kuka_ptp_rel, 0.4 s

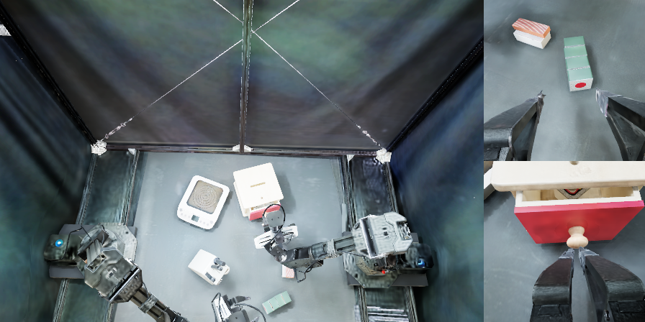R joints 7 14 36 -68 55 130, 116 -100 63, 74 22 -63, 30 -95 2, 4. L joints -37 32 7 75 52 -112, -178 -44 80, 39 -75 -53, -90 -43 -7, 54. Camera -222 15 1254, 44 -1 -90, 2 -100 2

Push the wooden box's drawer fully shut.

R: PTP_REL {A1 -3.13, A2 0.61, A3 -0.90, A4 -1.76, A5 -1.82, A6 -1.17}
R: GRIP(3.8)
L: PTP_REL {A1 0.12, A2 4.25, A3 -1.16, A4 3.74, A5 0.60, A6 -7.15}
L: GRIP(53.5)
